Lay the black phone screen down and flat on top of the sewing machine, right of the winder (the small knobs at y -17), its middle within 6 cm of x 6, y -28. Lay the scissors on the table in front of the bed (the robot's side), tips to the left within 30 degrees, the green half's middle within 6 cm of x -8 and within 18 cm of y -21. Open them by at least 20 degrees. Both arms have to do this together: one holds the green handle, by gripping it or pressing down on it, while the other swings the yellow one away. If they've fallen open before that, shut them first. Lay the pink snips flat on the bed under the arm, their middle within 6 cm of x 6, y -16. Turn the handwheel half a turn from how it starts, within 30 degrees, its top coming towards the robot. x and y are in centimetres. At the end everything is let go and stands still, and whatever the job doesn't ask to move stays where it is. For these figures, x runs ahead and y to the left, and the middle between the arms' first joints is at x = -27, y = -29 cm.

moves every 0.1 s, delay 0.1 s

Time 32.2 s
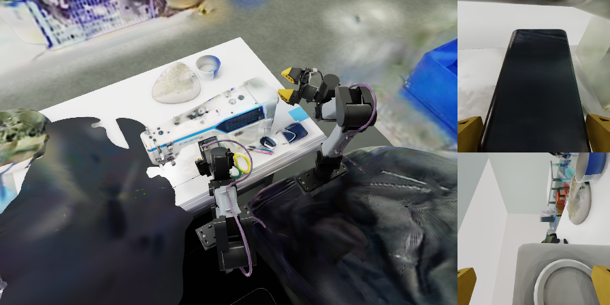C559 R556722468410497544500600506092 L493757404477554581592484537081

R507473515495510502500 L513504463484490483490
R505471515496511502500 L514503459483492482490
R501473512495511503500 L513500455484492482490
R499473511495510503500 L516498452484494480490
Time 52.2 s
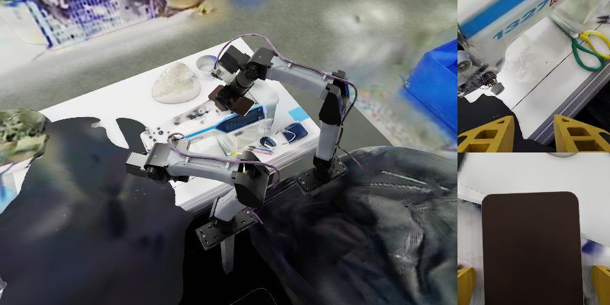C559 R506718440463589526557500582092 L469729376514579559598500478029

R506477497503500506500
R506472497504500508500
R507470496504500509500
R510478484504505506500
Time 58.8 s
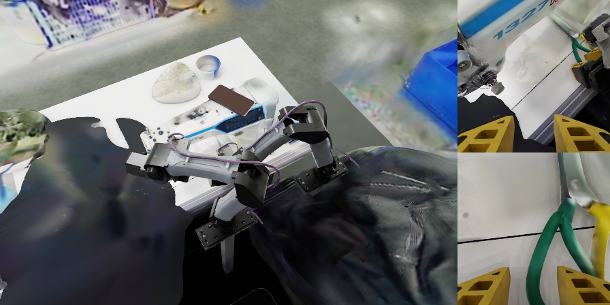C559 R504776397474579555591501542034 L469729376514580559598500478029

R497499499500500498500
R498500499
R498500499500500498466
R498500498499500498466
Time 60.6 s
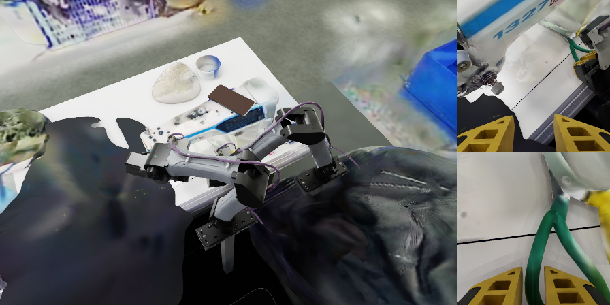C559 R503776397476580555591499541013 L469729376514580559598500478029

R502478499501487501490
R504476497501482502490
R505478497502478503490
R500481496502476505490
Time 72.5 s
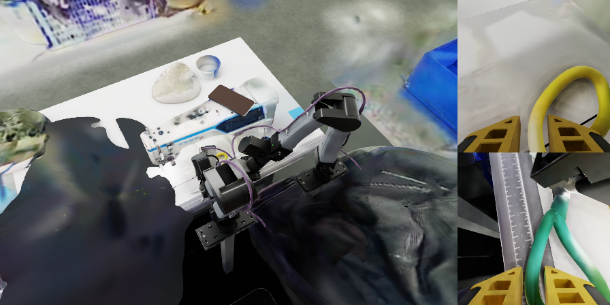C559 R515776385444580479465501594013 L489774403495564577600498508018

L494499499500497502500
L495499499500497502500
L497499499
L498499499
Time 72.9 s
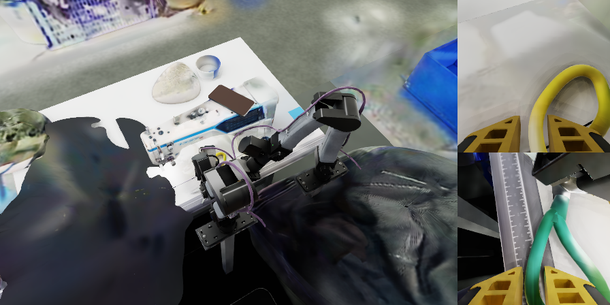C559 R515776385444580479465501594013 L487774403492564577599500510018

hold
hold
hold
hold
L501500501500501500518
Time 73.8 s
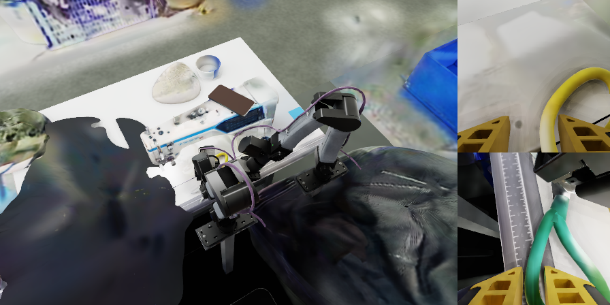C559 R515776385444580479465500594013 L487773403491563577599501511036

R500500500499501500524 L497486506506500503500
R500500500500501500518 L497487506505500503500
L498489505504500502500
R498497501500501501500 L500488502503500501500
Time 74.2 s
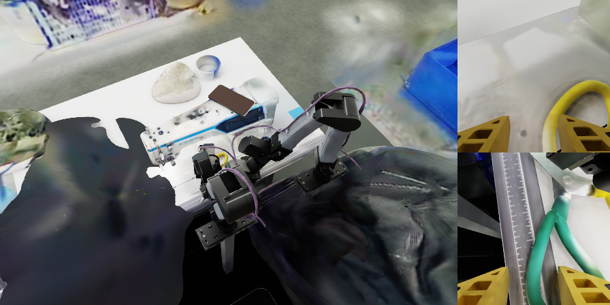C559 R515776385444580478465501594036 L486769405489558581599503512036

R497494502500501503500 L501487499
R495488502500501505500 L504484494
R493482502500501507500 L506483490
R489475502501501509500 L508484486
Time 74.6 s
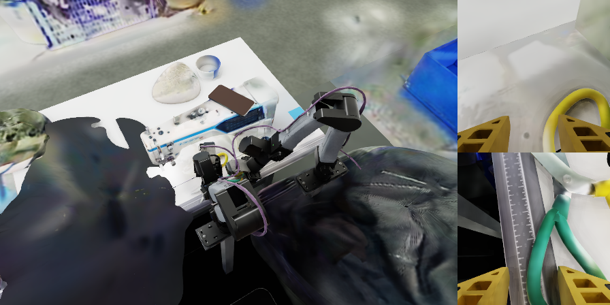C559 R515775385443580478465500594036 L486763404487554584599505512036

R486470502501501511500 L510486484496501498500
R488476502501501509500 L507493489495501497500
R491483502500501507500 L505497494495501497500
R493489502500501505500 L502499499495501498500
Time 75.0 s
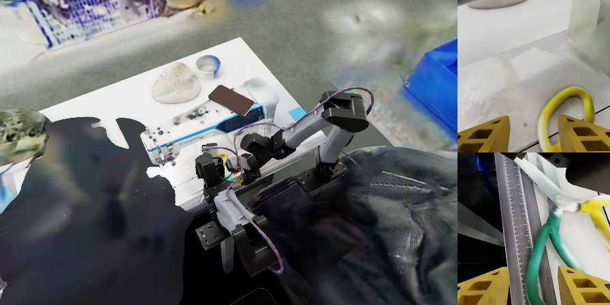C559 R513770385439576478465498594036 L488760400487554583599505512036

R493490502500501504500 L501496501
R493490501500501504500 L499491504
R493490502500501504500 L498488506
R493490501500501504500 L498489506
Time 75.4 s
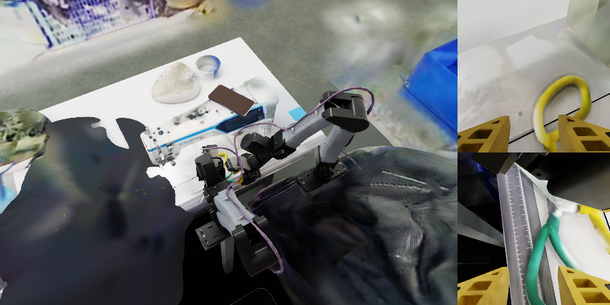C559 R513770385438576478465498594036 L489761399488557581599503512036

R494492501500500504500 L499494504
R494494501 L500498502
R495495501
R495496501 L500498501
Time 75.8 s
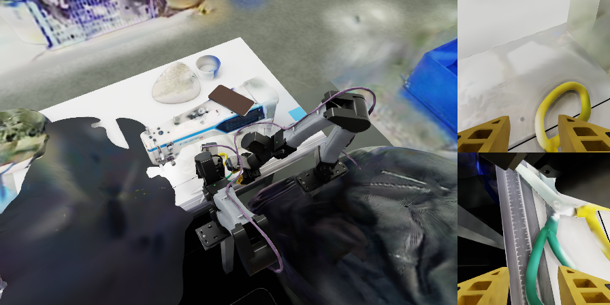C559 R513769385437575479465498594036 L489760400489557582599503511036

R495496501 L500497501
R496496500 L499497501
R497497500 L499497501
R498498499 L499498501
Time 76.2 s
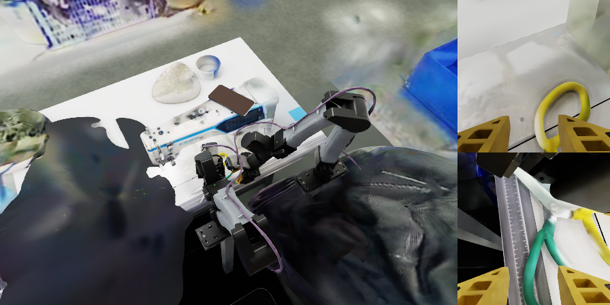C559 R512768385436574479466497594036 L489759400489557582599504511036

R498498499
R499498499
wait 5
R509490506500505496500 L502497500500495500507
R520482513500510492500 L503495500498491500507
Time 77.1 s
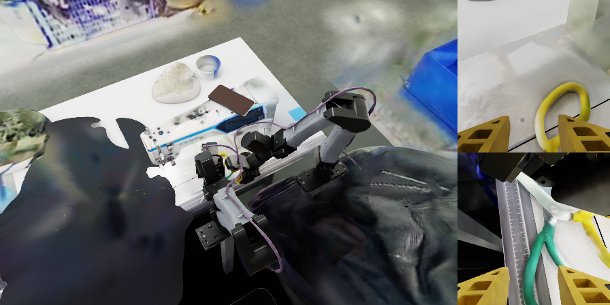C559 R512767385436573479465497594036 L489759400488557582599504511039

R520485512500510492500 L502498499497491499500
R525486516500513490500 L502499498497489498507
R531492518499514487500 L503502497497489498507
R530495519500514487500 L505505496497491498500
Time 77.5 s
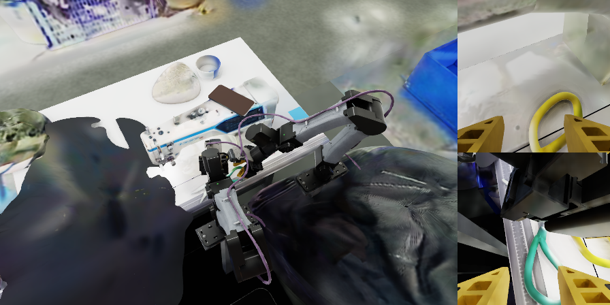C559 R516756387434573481472499596036 L493756402486555583599506513049

R530489520500515489500 L505503496498490498508
R532488521500515489500 L504502496499488498508
R531492520500515489500 L504502496498489498500
R533489521500516490500 L504503496499489498507
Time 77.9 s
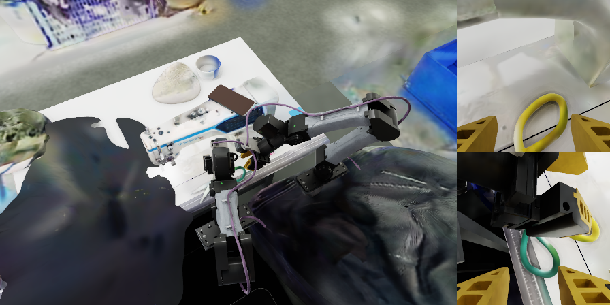C559 R521747393433573488482500598036 L498755403485554583599505514056

R535489522499516490500 L503502497500488499507
R534492521499516490500 L502503497500489499500
R535490522500517490500 L504503497500489499507
R537490522499517490500 L503503497501488499507
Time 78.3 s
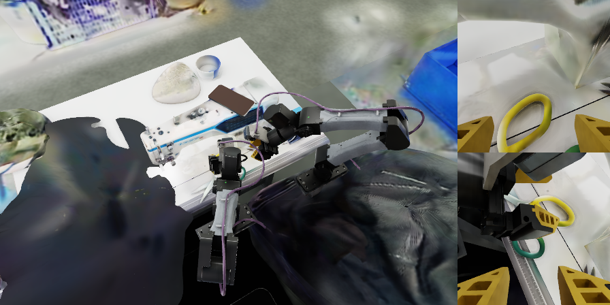C559 R528739398432573495494501600036 L502755403483553583598504518066

R534494521499516490500 L502502497502488499500
R535493523499517491500 L504500498504488499507
R537493523499518491500 L504498499505487499507
R534496521499517491500 L503498500506489499500
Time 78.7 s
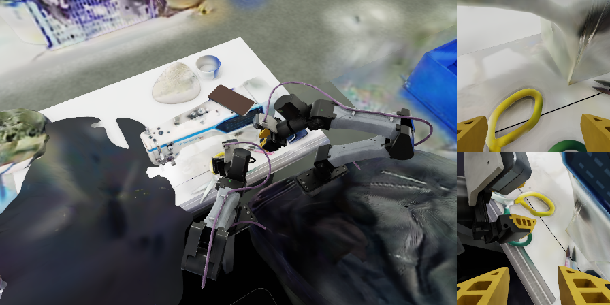C559 R536733405433574504509502600036 L508757402481554582598504520076

R534494522499518492500 L503497500507488499507
R536494523498519492500 L505495500509488499507
R532498520498517492500 L504496500508489499500
R533495520498518493500 L505497500508489499507
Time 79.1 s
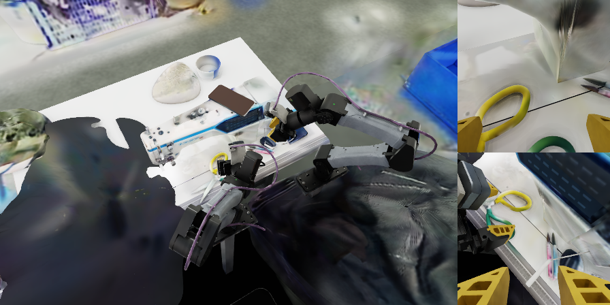C559 R544726413435574517527502596036 L513758401479552583598504522083

R535495520498519492500 L505495501509488498507
R530498518498517493500 L504495501509489498500
R531496518498517493500 L507496502508490498500
R533496519498519493500 L508498503508490499500
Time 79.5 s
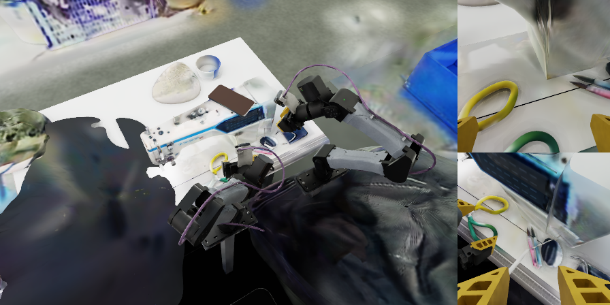C559 R552722419439574527543502590036 L517760401475550583596504526089

R528498516498516494500 L507497503507492499500
R529496516498516495500 L508500506507491500500
R532497517497518494500 L508503507506490501500
R526499514497514494500 L507501506506491501500
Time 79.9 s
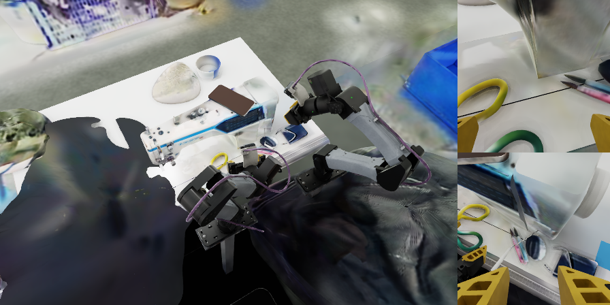C559 R561717427446574541562501579036 L523761403473548583596504529089

R524498512497513495500 L508503512506490500500
R524501511495513495500 L506505515506489500500
R523502512495513495500 L506506515505490502500
R518503509495510496500 L503505515505491502500
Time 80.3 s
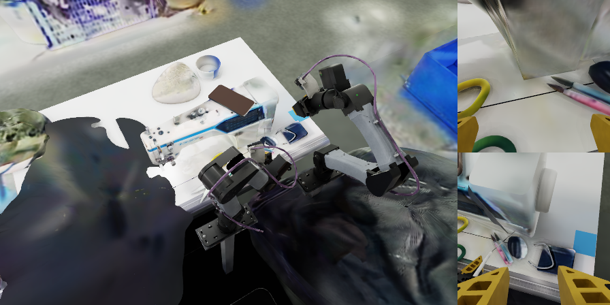C559 R569713432455573552574499567036 L528765407469548582594505533089

R512506505494506496500 L498503513505491502500
R511507504494506497500 L496503513504491502500
R509506503494505497500 L495503511503492503500
R508507502494504497500 L492503509503492503500
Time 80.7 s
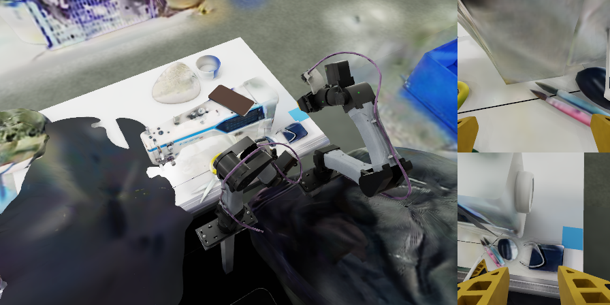C559 R572711434459573555579498561036 L532766413467547582593502536089

R507507502494503497500 L490504506503492504500
R506507502494503497500 L489505505502492504500
R506507502494503497500 L489504505502492504500
R506507502494503498500 L489504505502492504500
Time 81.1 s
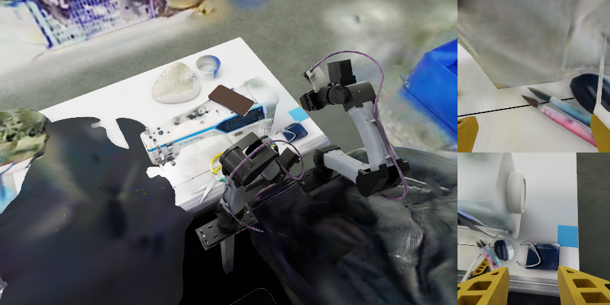C559 R574711435461573556581498559036 L534767415465547581592502538089

R505508501494503498500 L488503503502493505500
R503509500494501498500 L487503500501493505500
R501509499494500498500 L486503498501494505500
R501509499494500498500 L485503497501494505500
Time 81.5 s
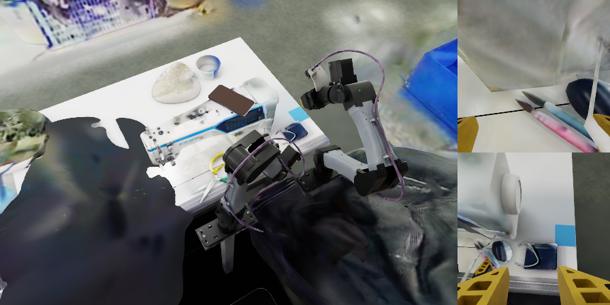C559 R575710436462573557582499557036 L535766417465546581592500540089

R501509499494500498500 L484504496501494506500
R501509499494500497500 L484504495501494506500
R501508499495500498500 L486503496500495505500
R501505498497500498500 L489502496500497504500
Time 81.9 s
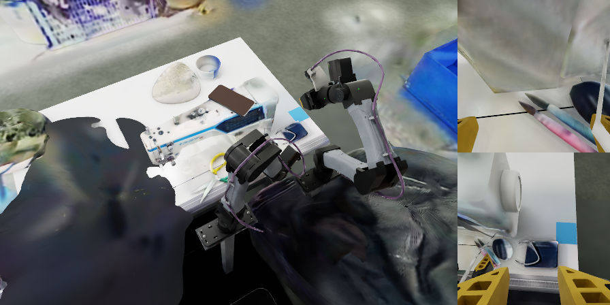C559 R575712436463576554582500557036 L533767417461544581590502543089

R501502498 L492502496499498503500
L494503496498499503500
L495503496498500503500
L496503497
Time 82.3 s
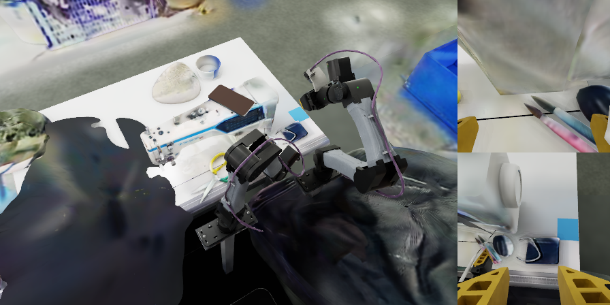C559 R575713435463577552582500557036 L531767417459543580589503545089

L498503497
L498503497
L499502498
L500502499
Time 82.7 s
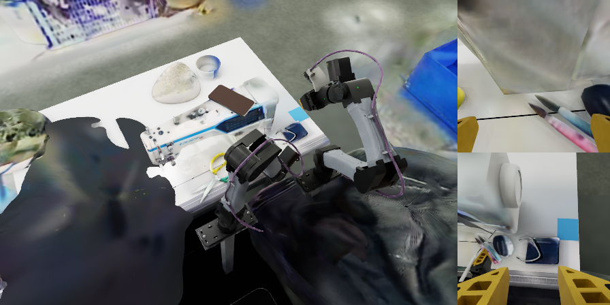C559 R575713435463577553582500557036 L530767416458543580589504545089

hold
hold
hold
R496508500501494500495 L495501487494505499500
